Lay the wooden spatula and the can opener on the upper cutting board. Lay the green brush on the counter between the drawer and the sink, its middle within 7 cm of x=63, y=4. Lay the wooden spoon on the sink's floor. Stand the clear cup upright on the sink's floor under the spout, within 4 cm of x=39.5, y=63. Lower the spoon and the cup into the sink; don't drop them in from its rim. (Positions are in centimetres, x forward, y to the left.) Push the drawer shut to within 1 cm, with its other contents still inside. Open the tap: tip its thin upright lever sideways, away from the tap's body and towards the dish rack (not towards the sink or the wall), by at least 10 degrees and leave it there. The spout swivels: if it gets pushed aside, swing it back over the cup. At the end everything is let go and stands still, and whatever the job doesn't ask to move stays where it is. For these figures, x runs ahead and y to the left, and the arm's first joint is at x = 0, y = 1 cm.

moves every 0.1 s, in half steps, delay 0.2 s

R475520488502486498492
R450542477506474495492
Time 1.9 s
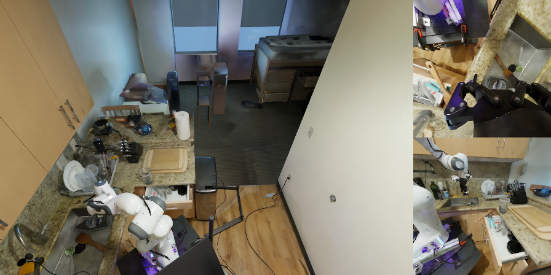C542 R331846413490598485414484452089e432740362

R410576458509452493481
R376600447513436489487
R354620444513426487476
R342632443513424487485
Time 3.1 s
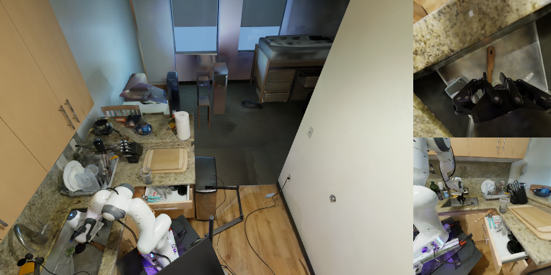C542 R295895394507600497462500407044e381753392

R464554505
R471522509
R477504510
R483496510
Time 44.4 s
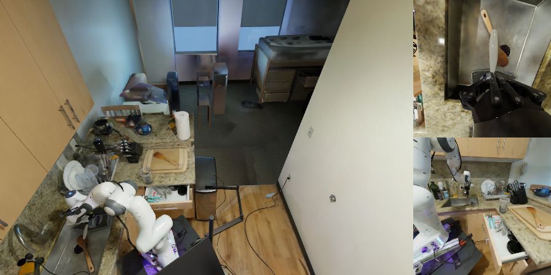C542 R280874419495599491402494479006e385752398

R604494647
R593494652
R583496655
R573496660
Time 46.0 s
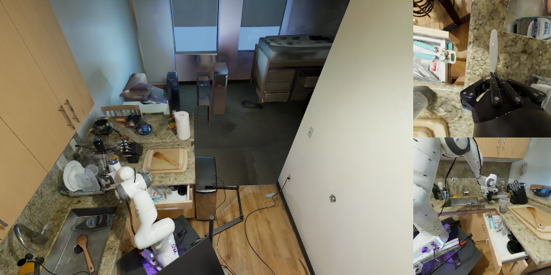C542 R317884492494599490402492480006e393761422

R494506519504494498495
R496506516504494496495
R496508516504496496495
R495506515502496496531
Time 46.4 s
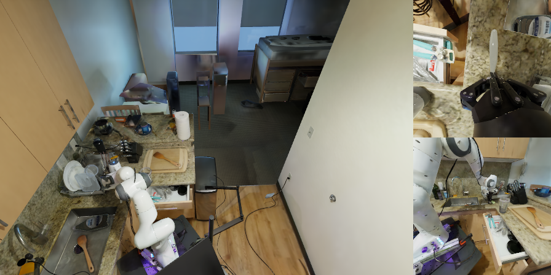C542 R317885493494599490402492480006e392762423

R497506508502498496531
R498504504500498498528
R502502500500500498519
R504500498498500498510
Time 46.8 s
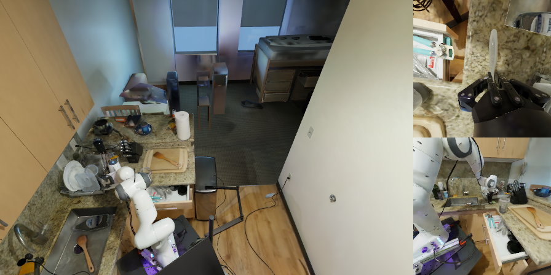C542 R316886495494600492403493478022e392763423

R506498497
R504496498
R502498498
hold
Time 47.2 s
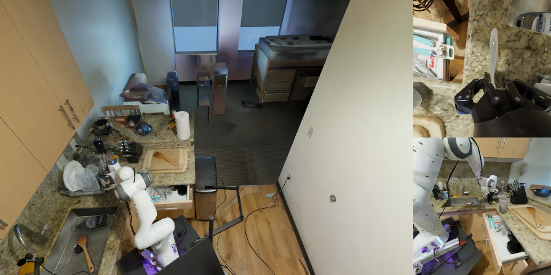C542 R316886495495600492403494478036e391763424

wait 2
R502468500
R504438504
R523392512504498502500
R542356518508496503500
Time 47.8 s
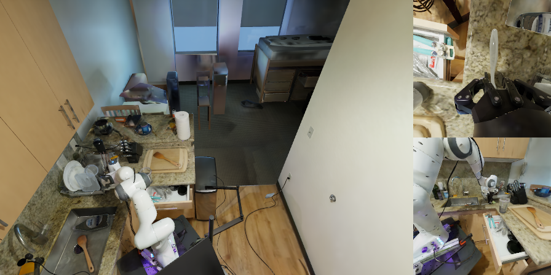C542 R316885495496600491403494478036e392763423

R575338525516494504500
R601338527521492508500
R621348525525490508500
R634360517527488507500
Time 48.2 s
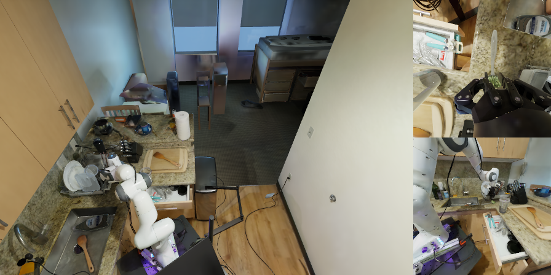C542 R320867501495600497403494475036e396757418

R640374517529486509505
R642386519533486511505
R651410526535484513507
R657432529540484514500
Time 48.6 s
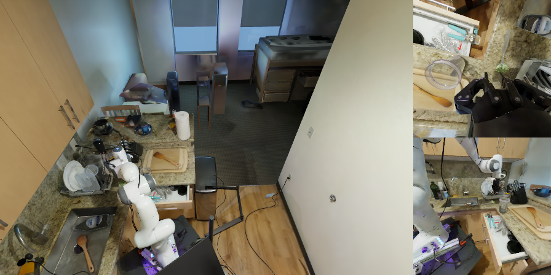C542 R338845509492599509405495468039e406747406

R664468531540482514500
R666498532542482514500
R649518526539484512500
R633526522535486511500
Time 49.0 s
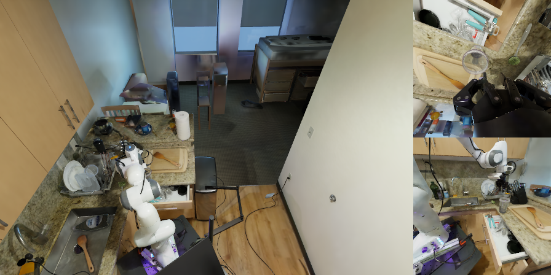C542 R360834517485595526409497460043e415741395

R599522511529490509500
R575516505523492508500
R546506498516496504500
R525498492512498503500
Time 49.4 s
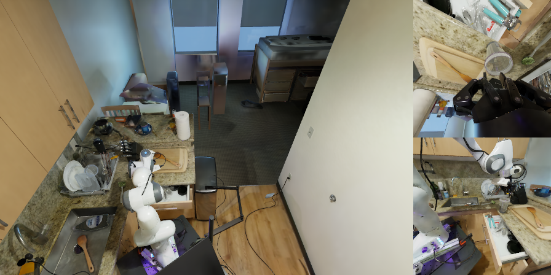C542 R379838523478590539412499453043e419740391

R513494489508500503500
R509492487506500503500
R509492487506502503500
R509494487506502501500
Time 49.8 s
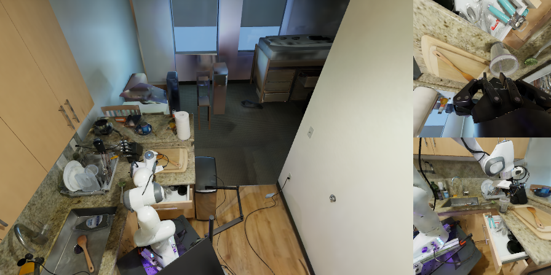C542 R382839524477588541413500451043e420740391

R509496487
R505498489
R503498494
hold
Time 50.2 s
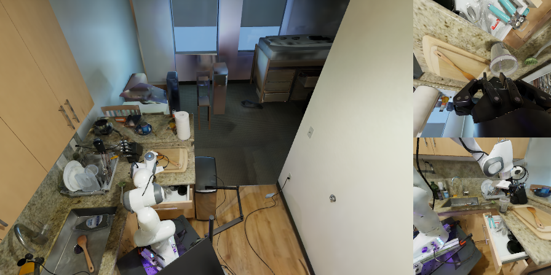C542 R383838523476587543413500451043e421740389

hold
R499500506
R501502506
R501502506
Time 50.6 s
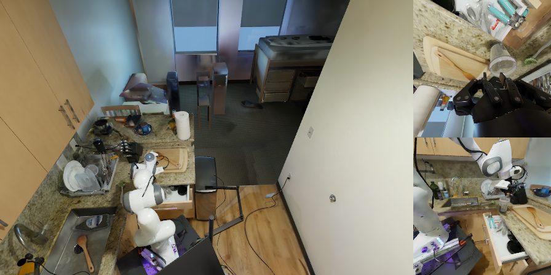C542 R383838522476587544413501451043e421739388

R501502506
R499502506
R498502504
R498502504
R491526511
R485550515
R480566522
R478574526
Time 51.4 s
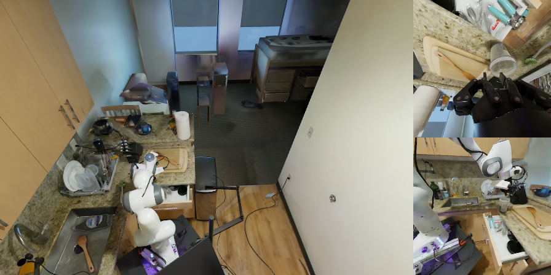C542 R383838522476587544413501451043e421740389

R479568530
R477558532
R481536528
R484518522
